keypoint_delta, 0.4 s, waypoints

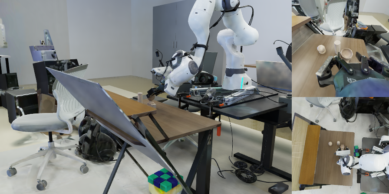R 37 311 1412, -58 55 61, 71 -2 70, 68. Camera 391, 0 22 97, 100 0 0

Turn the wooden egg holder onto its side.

R496505500503503498495507491
